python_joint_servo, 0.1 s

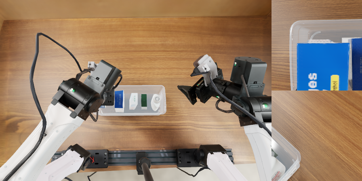R joints 1 59 59 -49 -29 -31, 271 -164 254, 55 49 -67, 66 -75 0, 95. L joints -33 72 70 -72 -16 -29, 235 154 215, 36 9 -93, -1 -99 -10, 25. Camera 61 30 788, 30 -1 -95, -1 -100 0
right.servo_j([0.014, 1.030, 1.024, -0.863, -0.501, -0.535])
right.gripper.move(0.095)
left.servo_j([-0.581, 1.265, 1.220, -1.257, -0.286, -0.508])
left.gripper.move(0.025)

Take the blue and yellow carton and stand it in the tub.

right.servo_j([0.013, 1.030, 1.016, -0.865, -0.503, -0.540])
right.gripper.move(0.096)
left.servo_j([-0.582, 1.276, 1.219, -1.258, -0.312, -0.512])
left.gripper.move(0.022)
